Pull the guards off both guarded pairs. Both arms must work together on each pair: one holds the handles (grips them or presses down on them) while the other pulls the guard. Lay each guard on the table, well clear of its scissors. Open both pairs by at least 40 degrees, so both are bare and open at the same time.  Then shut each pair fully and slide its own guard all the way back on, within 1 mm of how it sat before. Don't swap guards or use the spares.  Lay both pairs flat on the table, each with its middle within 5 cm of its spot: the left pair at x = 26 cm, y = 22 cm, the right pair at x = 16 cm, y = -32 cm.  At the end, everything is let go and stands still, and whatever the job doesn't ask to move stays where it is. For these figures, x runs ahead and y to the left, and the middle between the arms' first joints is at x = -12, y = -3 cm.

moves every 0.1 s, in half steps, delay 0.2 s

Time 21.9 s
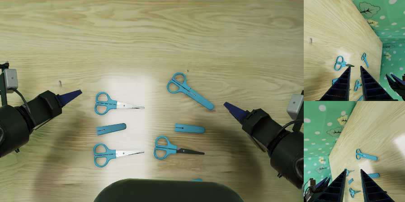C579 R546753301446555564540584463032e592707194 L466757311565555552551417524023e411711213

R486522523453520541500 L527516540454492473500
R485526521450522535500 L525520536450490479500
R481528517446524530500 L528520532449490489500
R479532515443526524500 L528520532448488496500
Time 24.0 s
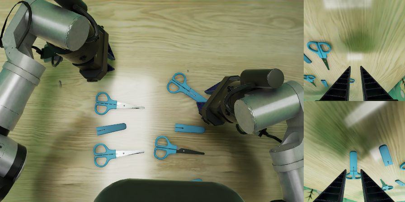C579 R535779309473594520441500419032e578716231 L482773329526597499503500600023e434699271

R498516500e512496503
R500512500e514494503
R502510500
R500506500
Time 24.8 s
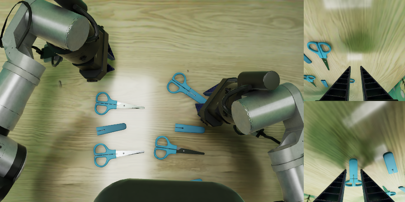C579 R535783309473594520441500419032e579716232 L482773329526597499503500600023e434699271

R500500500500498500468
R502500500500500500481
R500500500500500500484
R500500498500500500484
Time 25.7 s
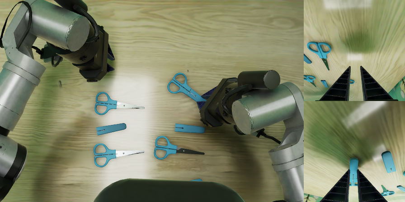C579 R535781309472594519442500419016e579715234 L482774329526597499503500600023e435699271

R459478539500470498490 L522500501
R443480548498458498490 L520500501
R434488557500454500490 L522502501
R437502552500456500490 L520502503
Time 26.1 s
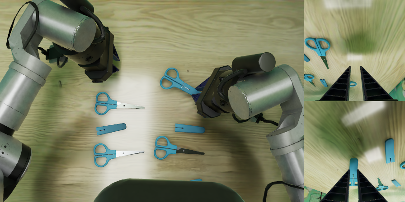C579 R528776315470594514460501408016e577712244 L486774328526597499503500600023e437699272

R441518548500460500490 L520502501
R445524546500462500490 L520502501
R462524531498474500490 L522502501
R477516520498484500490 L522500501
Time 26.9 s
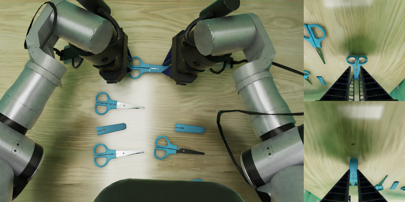C579 R512782327465594501497500400016e561699269 L493775328526597499503500600023e441699273

R502504502 L504500502e497490508
hold
hold
hold
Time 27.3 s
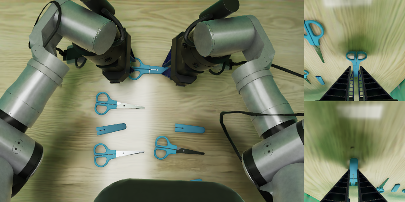C579 R513783328466594501497500400016e561698269 L494775328526597499503500600023e442698274

hold
L504514504500502500500
L506530504500504500500
L504534502498504500500
L502530502498504500500
L502522502
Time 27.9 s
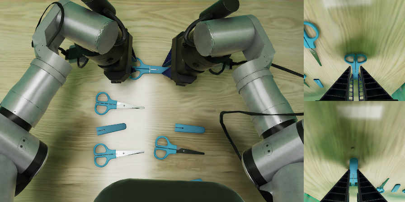C579 R513783328466594501497500400016e561697269 L495780329526597498505500600023e445697274

L502518500
L500512498
L502508498
L502504498
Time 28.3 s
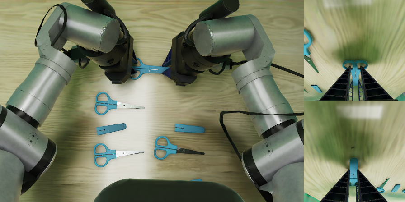C579 R513783328466594501497500400016e561697269 L495783329526597498506501600023e447696275

hold
hold
hold
L502500500500500500477
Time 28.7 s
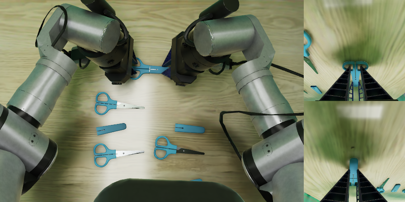C579 R513783328466594501497500400016e561697269 L495784329526597498506501600023e448696275

L500500500500500500477
L500500500500500500490
L500500500500500500491
L500500500500500500491
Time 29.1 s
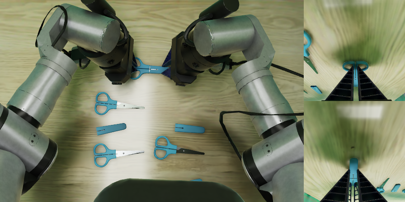C579 R513783328466594501497500400016e562698269 L495784329526597498506501600010e448696275

L500500500500500500491
R502492500 L500492500
R504482500 L500482500
R514486499 L502488500
R522496497
R548502495
R572504495 L494502500
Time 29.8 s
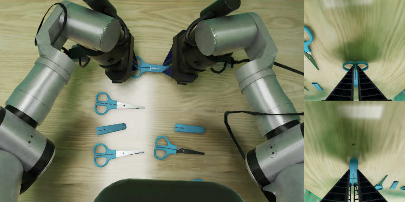C579 R514781328465594502497501400016e565698269 L496781329526596498507500600010e447696275

R604506493 L488504501
R632510493498502494490 L476508502
R632506493497506492490 L466512502501498508491
R570488493500506500490 L494506498e490494505
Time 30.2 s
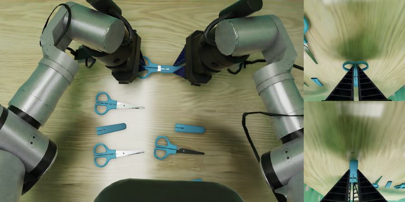C579 R531781327466594501498501400016e572699266 L496781330526597498506500600010e447696275

R548494497500504500490 L500506500e494490506
R546508497500504500490 L496506504
R528516496 L500506502
R514520497 L502506502
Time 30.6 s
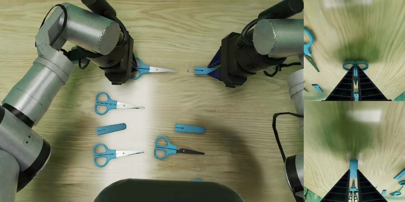C579 R542780326465594502496501400016e579698264 L495783329526597498506500600010e446696275

R504516498 L502504502
R500510500
R502504502
hold
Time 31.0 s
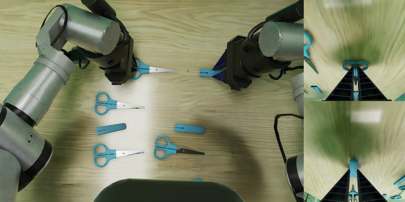C579 R544783326466594502495501400016e580698263 L495784329526597498506500600010e446696275

hold
hold
R502500500500502500516 L500502500500500500540
R502500500500502500516 L500502500500500500540
R502500500500500500513 L500500500500500500540
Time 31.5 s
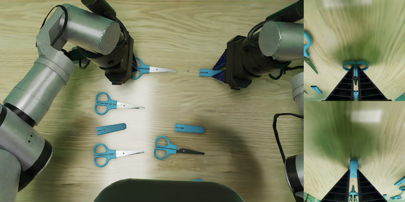C579 R544783326465594502495501400017e579698264 L495784329526597498506500600014e446696275

L500500500500500500540
L500500500500500500529
L500500500500500500515
hold
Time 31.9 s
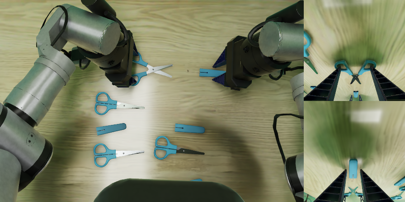C579 R544783326465594502495501400031e580698264 L495784329526597498506500600078e446696275

hold
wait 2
R506482500 L496482500
R512466499 L490464501
R516462499 L488458503
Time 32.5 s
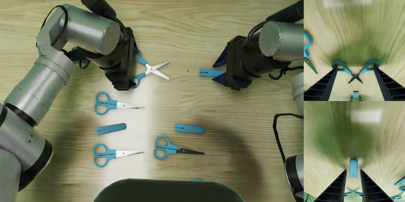C579 R544782326465594502495500400031e581698263 L495783329526597498506500600080e445696276

R514466497 L492462501
R508480497 L498478500
R502494498 L500494500
R500502496
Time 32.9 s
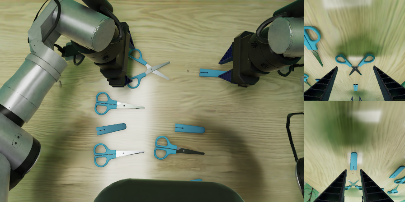C579 R547775326466594503495501400031e584697262 L493776330525597499506500600080e441695276

R500502496
R500502496
R500502496
hold
hold
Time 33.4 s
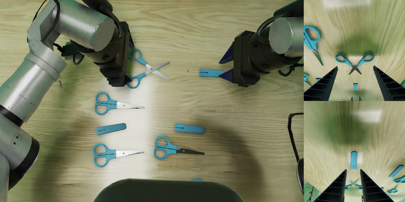C579 R547775326465594503495501400031e584698262 L493776330526597499506500600080e441695275

hold
R495502480500498498500 L501498492500498500460
R487502461 L503498486500496500460
R476502419500490496500 L504498476500492500460
R466502390502484496500 L506498468500488500475
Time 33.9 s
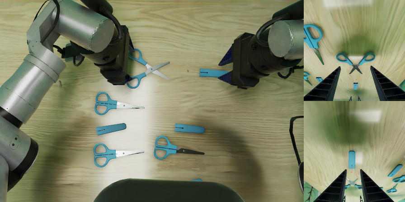C579 R545775322466594502495500400031e587700257 L494775328526597499504500600048e439697274

R460502376502482496500 L507496461500488500487
R460502376500484496500 L509496461500488502500
R460500378502484496500 L509496461500488502500
R462500378502484496500 L509496459502488500500
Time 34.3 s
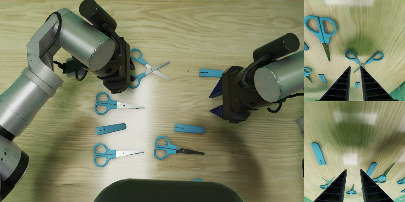C579 R539775299469595499504501400031e592705243 L495775321526597501494501600023e434701269

R460500376500482496500e503520426 L507496461502488500500
R460500378500482496500e497518428 L509496459500488500500
R458498387500486498500 L510496463500488500500
R463498392500486498500 L508496465500490500500
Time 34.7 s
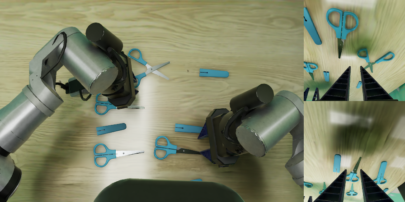C579 R532776275473596496516501401031e594709229 L497774314525597504484500599023e431705264

R473498424500490498500 L506498476500492500500
R483500451500494500500 L503498486
R493500480 L502500494
R497500492
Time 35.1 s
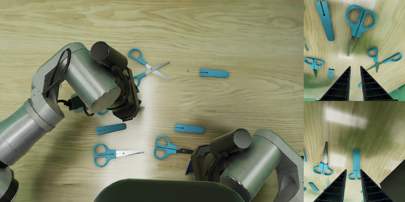C579 R526775259474597495522501402031e594710220 L498773309525597505478501598023e430707260

hold
hold
R500514502
R500526502
R502530498
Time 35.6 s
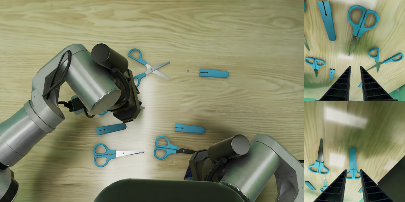C579 R526776258474596495522501403031e594710218 L498773308525597505478501598023e429707260

R498526498498498500500
R498522498
R498518500
R498512502
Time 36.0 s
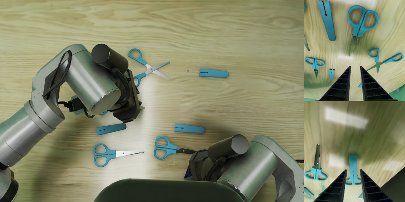C579 R526781258474596494523500403031e594711218 L498773308525597505478501598023e430707260

R498508500
R498504500
hold
hold
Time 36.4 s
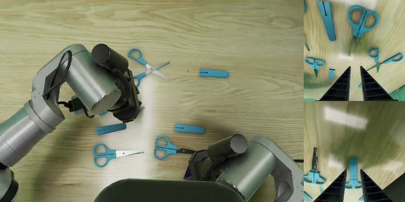C579 R526783258474597494523500403031e593711218 L498773308525597505478501598023e430707260

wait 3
R500500500500500500469
R500500500500500500469
R500500500500500500482
R500500500500500500484
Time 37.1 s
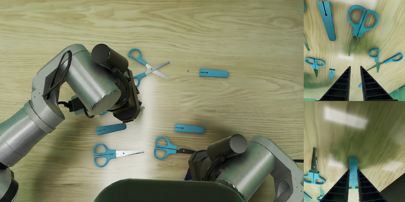C579 R526783258474596494523500403016e593711218 L498773308525597505478501598023e430707260

R500500500500500500484
R500500500500500500484
R500484500 L502500500
R500468500 L506500500
R499470522 L512500499
R503480544 L514502499
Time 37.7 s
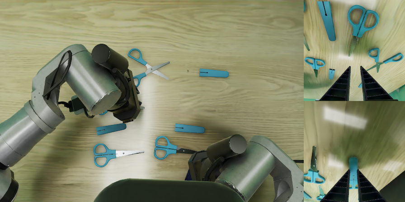C579 R526781257474596493523500403016e593711220 L498773308525597505478501598023e430707260

R506482582 L516500503
R505478608 L518500503
R507484626 L518500503
R506492624 L516500501
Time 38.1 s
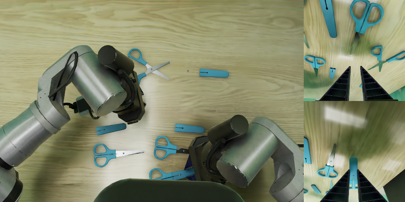C579 R526776271474596493524500403016e591710230 L501774308525597505478501598023e432708261

R506502622 L516500503
R506508620 L518500503
R506516612 L518500503
R505520604 L516500503
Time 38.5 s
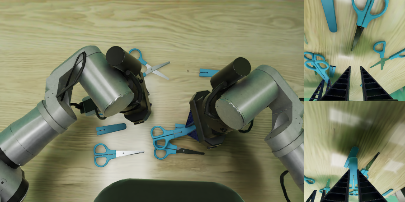C579 R527777295474596494524500403016e584708247 L505774308525597505478501598023e435708261

R503516572 L516500503
R503510546 L518502503
R501514520 L516500503
R501516508 L514500501
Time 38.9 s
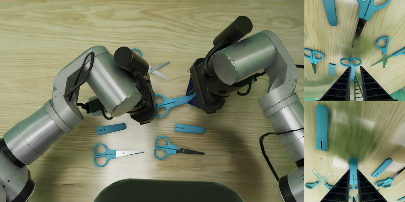C579 R528781311475597494524500403016e577704258 L508775308525597505478501598023e437708262

R500512502 L510500501
R500508500 L508500501e495492510
L504498504e493492511
L500498504
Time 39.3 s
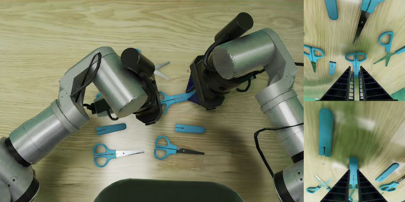C579 R528783312474596494523500403016e576703260 L510775307525597505478501597023e439708263

hold
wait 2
L500514504
L502530504
L502536500
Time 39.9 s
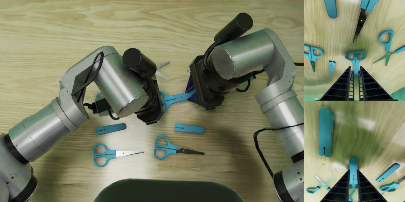C579 R528783312474596494523500403016e575703260 L510776308525597505478501598023e439707263

L500532498
L498526498
L500520498
L500514498
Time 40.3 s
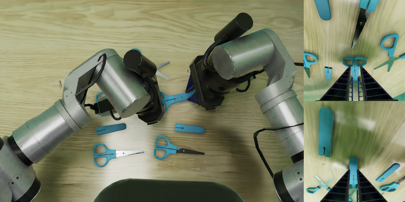C579 R528783312474596494523500403016e575703260 L511782309525597505478500598023e440708263

L500510498e492494505
L500506498e490494505
hold
hold
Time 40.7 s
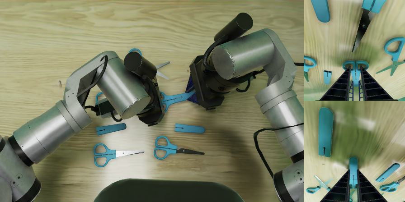C579 R528783312474596494523500403016e575703260 L511784308525597505478501598023e440707263

hold
L500500500502498498477
L500500500502498500477
L498502498500500500490
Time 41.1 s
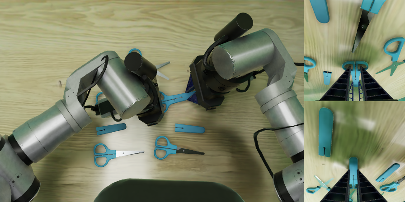C579 R528783312474596494523500403016e575703260 L511784308525597506478500597010e440707263

L498502498500500500491
L500502498500500500491
L500500498500500500491
R502492502 L500492500
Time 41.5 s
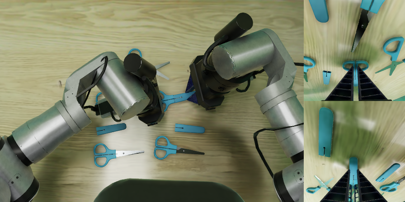C579 R528783312474596494523500403016e576703260 L511784308525597506477500597010e439707263

R504482502 L500482500
R514484505 L500486500
R523492510 L500492502
R549498515
R574500521 L496500502
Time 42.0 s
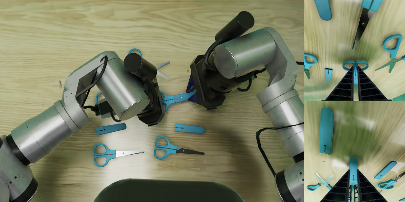C579 R528781311473596493524500403016e577703260 L511781308526596506478500597010e439707263

R606500529502506496490 L490504503
R604498527 L496500502e493490511
R588490524 L500500502e493490511
R563482520 L504500502
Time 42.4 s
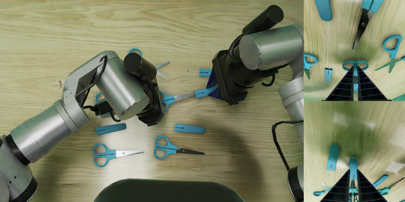C579 R546781315474596494524500403016e582700261 L510782308525597505477501597010e439707264

R545490515 L504504500
R543504511 L500508500
R524514506 L500510500
R508516505 L500510498
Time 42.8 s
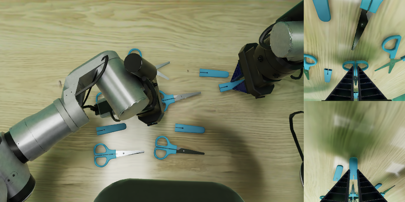C579 R557781318474596494523500403016e585697262 L511782308525597506478500597010e438706264

R498510504 L500508498
R498506504 L500506498
R500502504 L500504498
hold
